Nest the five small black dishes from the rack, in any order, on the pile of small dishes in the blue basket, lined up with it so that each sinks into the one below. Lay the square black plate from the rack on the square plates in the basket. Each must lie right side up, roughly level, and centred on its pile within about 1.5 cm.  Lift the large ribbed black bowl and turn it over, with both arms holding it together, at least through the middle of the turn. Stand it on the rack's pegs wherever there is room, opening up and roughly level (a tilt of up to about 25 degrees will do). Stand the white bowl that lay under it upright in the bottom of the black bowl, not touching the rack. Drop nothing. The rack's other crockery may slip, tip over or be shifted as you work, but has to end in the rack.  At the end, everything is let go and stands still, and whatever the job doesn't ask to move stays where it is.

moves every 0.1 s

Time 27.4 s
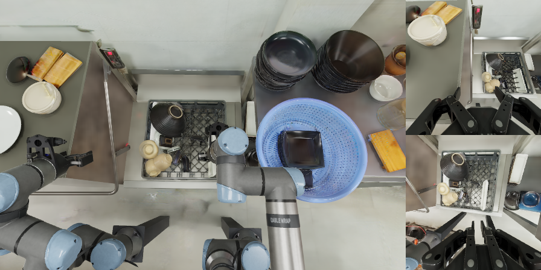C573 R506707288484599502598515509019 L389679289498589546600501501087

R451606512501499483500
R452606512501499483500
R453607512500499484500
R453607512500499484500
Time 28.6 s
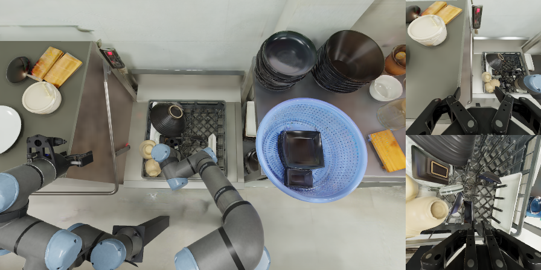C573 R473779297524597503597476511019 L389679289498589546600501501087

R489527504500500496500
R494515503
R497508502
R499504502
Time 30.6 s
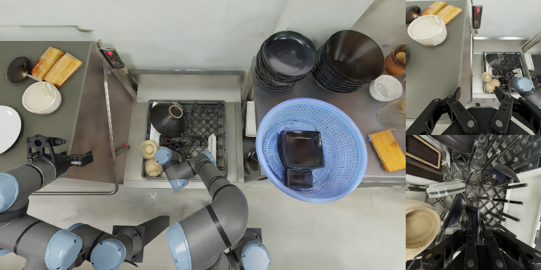C573 R474797298525597505596474512019 L389679289498589546600501501087

R503506499499500500481
R502503499
R501501498500500500492
R502499497500500500492
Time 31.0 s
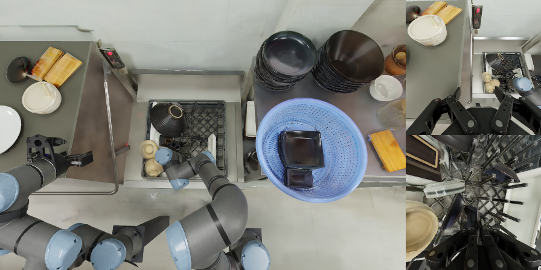C573 R474798298525597505596474512008 L389679289498589546600501501087

R502497497500500497492
R503494497500500493492
R503491497501500489492
R503487499501500485492
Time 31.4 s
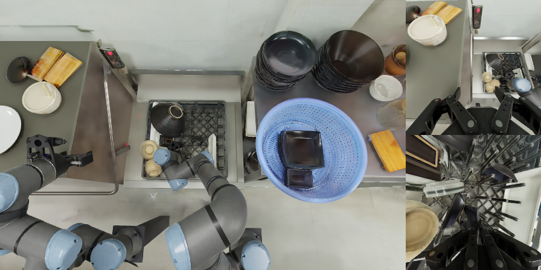C573 R475797298530595506595470512007 L389679289498589546600501501087

R502478499502500486492
R502470499501500487493
R501457499501500491493
R501446500501500495493
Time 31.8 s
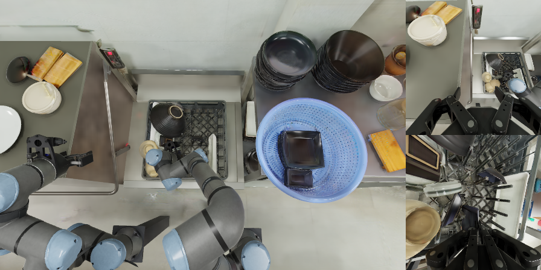C573 R475791298540591507591460511006 L389679289498589546600501501087

R504433499499498498494
R507425497498496501495
R517415494495492504495
R526409491493489507495
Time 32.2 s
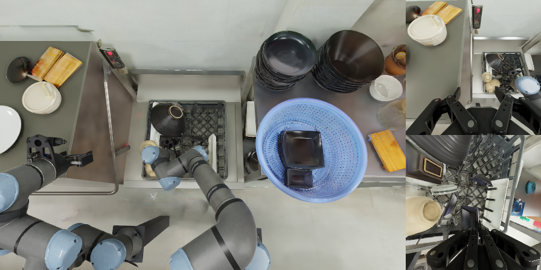C573 R477773297540592506590460515005 L389679289498589546600501501087

R535405488491485509495
R541403486490483510495
R544402484489482510495
R546401483488481511495
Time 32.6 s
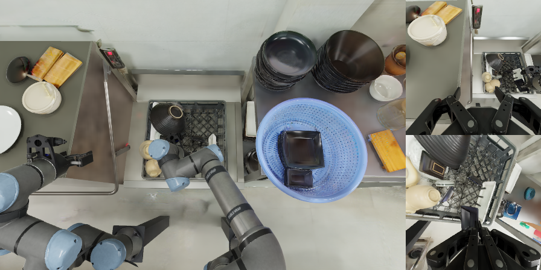C573 R484753295533594504590467528005 L389679289498589546600501501087

R547400482488481511495
R546399483488480511495
R547399483488480511495
R547399483488480511495
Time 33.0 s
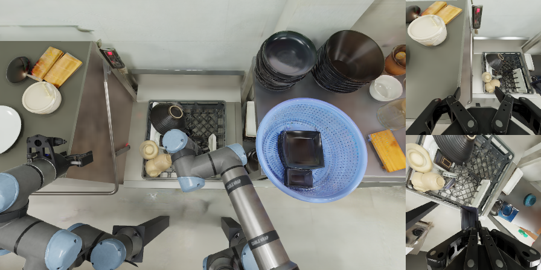C573 R495729292524597499587479545005 L389679289498589546600501501087

R548399482488480512495
R549399482488480512495
R552401481488480512495
R554403481488480512495
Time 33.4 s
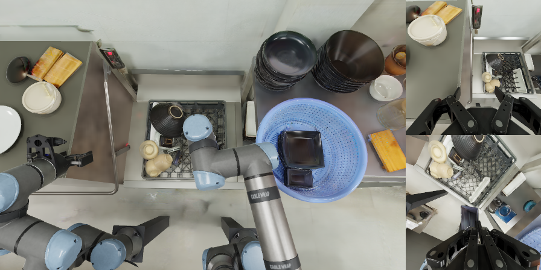C573 R508702288515598491578494562005 L389679289498589546600501501087

R559406481488480512495
R563409481487479512495
R570415480487479513495
R576420480487479513495
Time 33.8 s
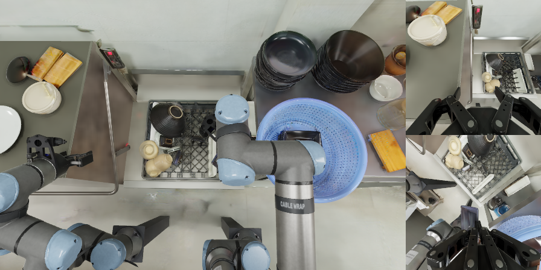C573 R524680284507598482566509575005 L389679289498589546600501501087

R584431480487479513495
R590441480486479513495
R597455481487479513495
R602467481487479512495
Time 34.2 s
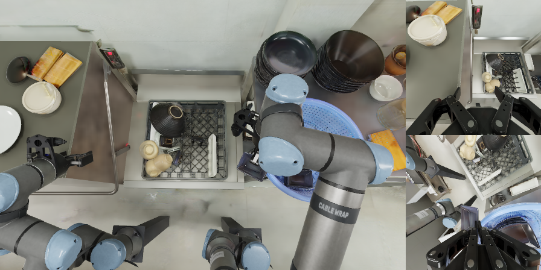C573 R545666280501596472550524583005 L389679289498589546600501501087

R605484482486478513495
R607498483486478513495
R603519484485477514495
R599536486485477514495
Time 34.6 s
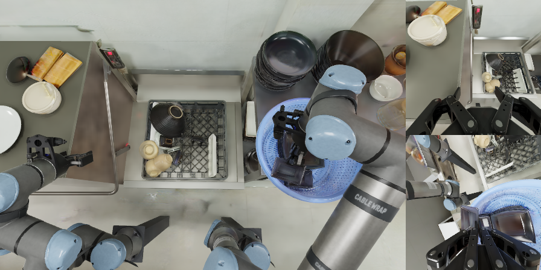C573 R570664277498592461531538587005 L389679289498589546600501501087

R584549488486478513495
R571558491487480512495
R552555493490484510495
R538550495492487508495
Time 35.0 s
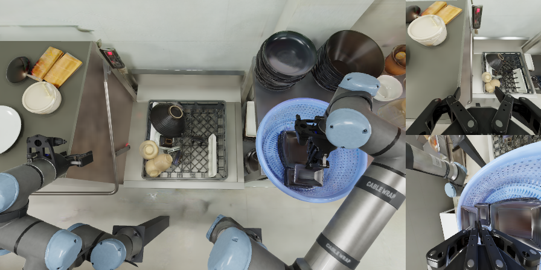C573 R587675275497587451514548586005 L389679289498589546600501501087

R524536496495492506495
R514523497497495504495
R507513498498497502495
R504507498
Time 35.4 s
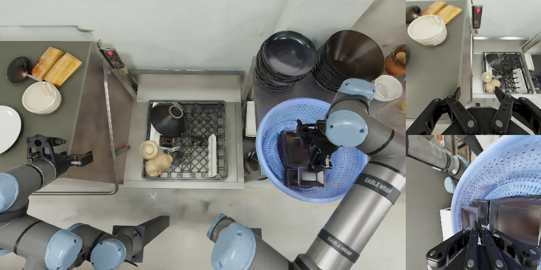C573 R593683274497585448506552585005 L389679289498589546600501501087

R502504499
R501502499
hold
hold
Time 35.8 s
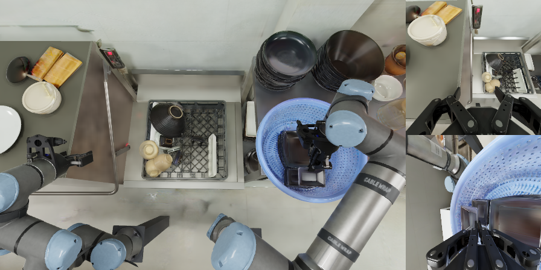C573 R593684274497585447505553585005 L389679289498589546600501501087

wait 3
R498505500
R496511500500501499495
R494520501499501498495
R492528501499501497495
R493529501499500497495
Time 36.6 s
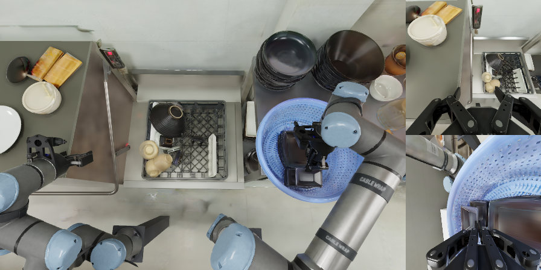C573 R592688274497584446506554584005 L389679289498589546600501501087

R494528501
R496520501
R498512500
R498505498500500499514
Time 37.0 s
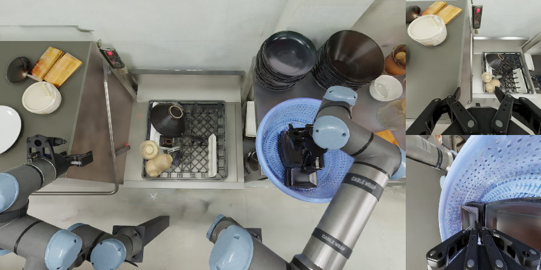C573 R591694274498584446507554584005 L389679289498589546600501501087

R499500496500500499513
R499498496500500500513
R499498497501500500513
R499498498
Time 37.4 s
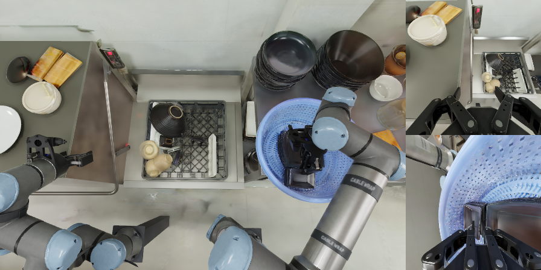C573 R591694273499584446507554584018 L389679289498589546600501501087

R499499498
R499499499
hold
hold
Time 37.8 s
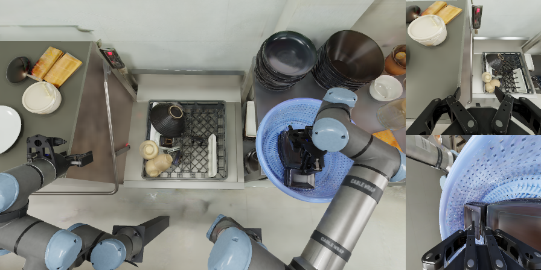C573 R591694273498584446507554584018 L389679289498589546600501501087

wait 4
R501492504
R501485508
R500464511
R500447513
R489429507501505498506
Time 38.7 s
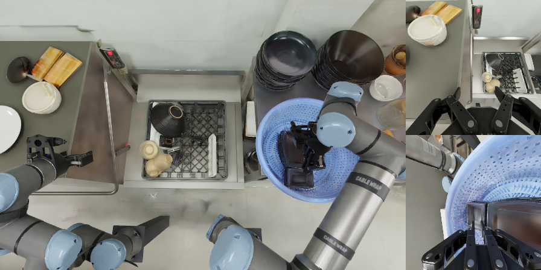C573 R591686275499585447507553584018 L389679289498589546600501501087

R478416501502510497506
R455420498504517495506
R435428497506522493506
R415449501507526492500
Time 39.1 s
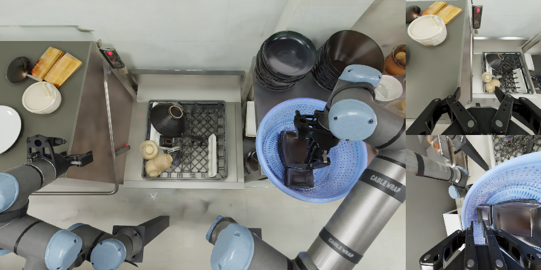C573 R582668275495586450519550584024 L389679289498589546600501501087

R401467504508528492500
R393486508508528492500
R389499511508528492500
R390514514508528492500
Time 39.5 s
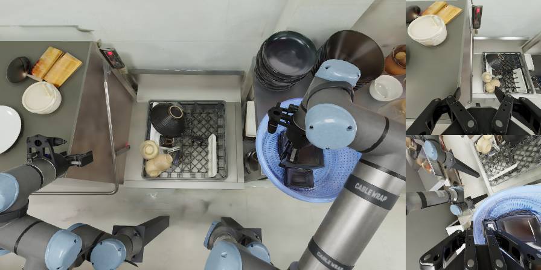C573 R561662277491590456539543581024 L389679289498589546600501501087

R391526516508529492500
R396540518509529492500
R401551520509530492500
R408563521509530491500
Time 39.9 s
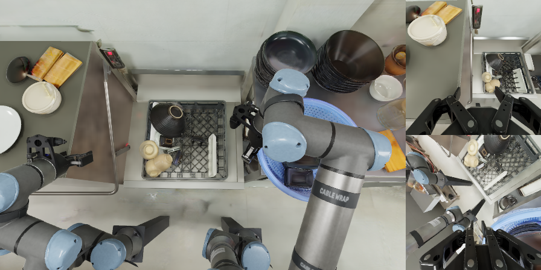C573 R532671282488594467563533570024 L389679289498589546600501501087

R414572522509530491500
R420580522508529492500
R426586522508529492500
R431590522508528492500
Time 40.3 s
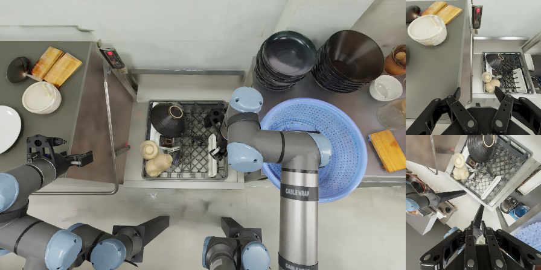C573 R515687287488596476579524557024 L389679289498589546600501501087

R436594522508528492500
R440596522508527492500
R443599522508527492500
R445600522508527492500
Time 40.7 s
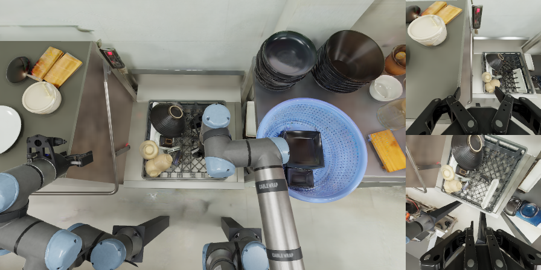C573 R500709293490598485591515538024 L389679289498589546600501501087

R446601521508527492500
R447601521508527492500
R447602521508527493500
R447602521508527493500
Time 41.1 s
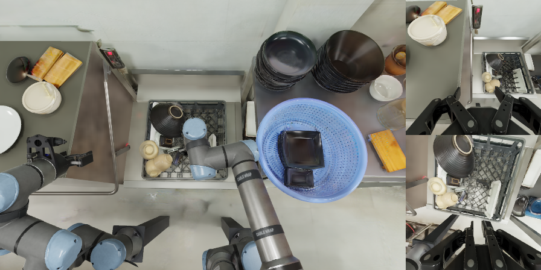C573 R486736299495600495599506515024 L389679289498589546600501501087

R448602521508527493500
R448602521508527492500
R448602521508527492500
R450597520507526492500
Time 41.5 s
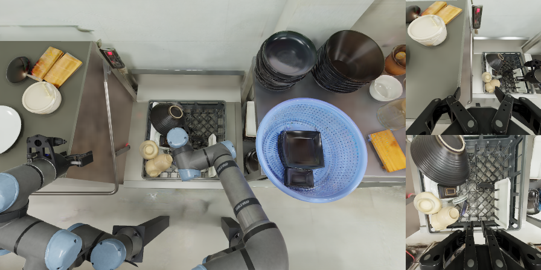C573 R475757304500600501600500495024 L389679289498589546600501501087

R453592519507524493500
R461575516506520494500
R469560513505516495500
R479540508503510497500
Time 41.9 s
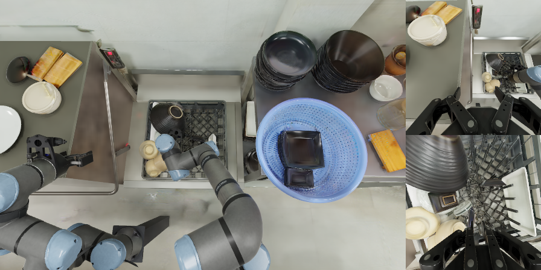C573 R464778308507600506597495476024 L389679289498589546600501501087

R487524505502506498500
R493513503501503499500
R496507502
R498504501
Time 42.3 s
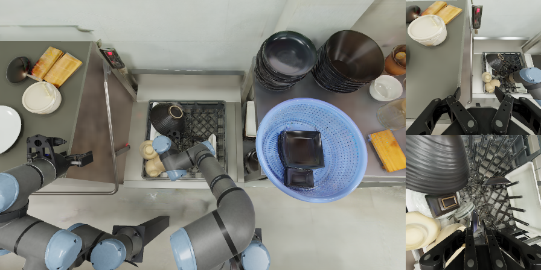C573 R461783309508599507596494471024 L389679289498589546600501501087

R498502501
hold
hold
hold
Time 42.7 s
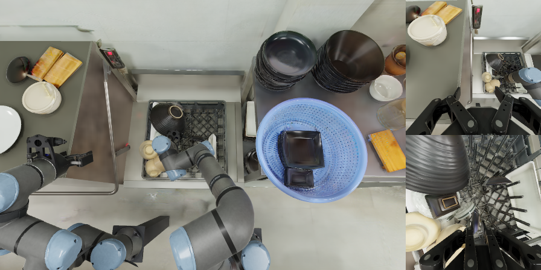C573 R461784309509599507595494471024 L389679289498589546600501501087

hold
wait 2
R501501500499498503516
R501503500498495505516
R502506501496489511516
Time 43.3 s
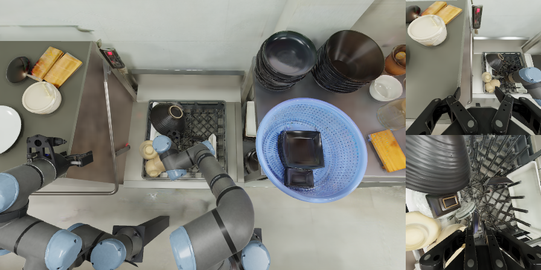C573 R461784309507600506596495473029 L389679289498589546600501501087

R503509502495484517516
R501519502496485516500
R500529502497487514500
R498532502498491510500
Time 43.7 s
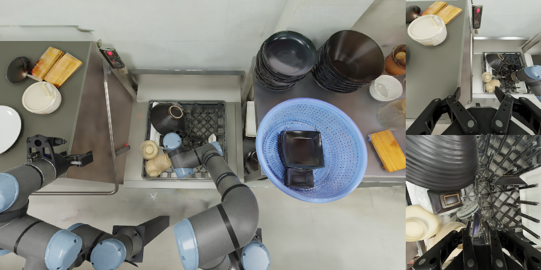C573 R461787310495600503598505483039 L389679289498589546600501501087

R498534501498495506500
R501525500499497503488
R503517499499499501488
R505510499500499501488
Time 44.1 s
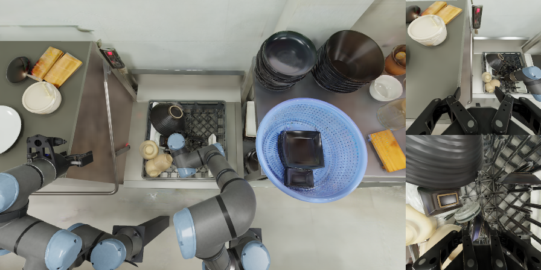C573 R461795310490599502599510487034 L389679289498589546600501501087

R507506498
R506504499
R504502499
R503502499500502498500
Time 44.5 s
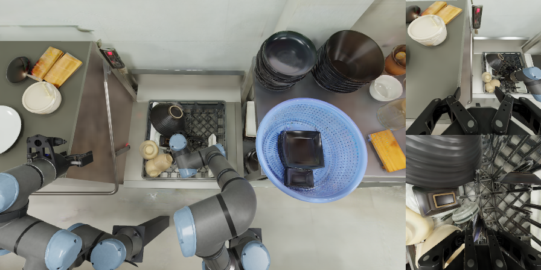C573 R462796310490599502599510488027 L389679289498589546600501501087

R502502500501503497500
R502503500501505494500
R501503500502507493500
R501503500502508491500
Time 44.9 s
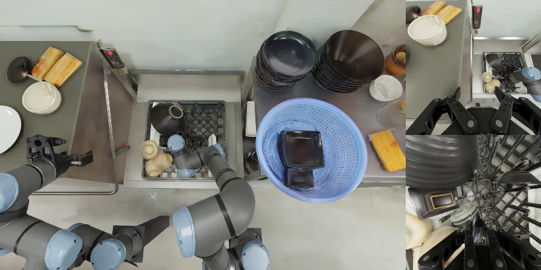C573 R462796310494600503599507484027 L389679289498589546600501501087

R501503500503509491500
R501504500503509490500
R501504501503509490500
R500504501503508491500
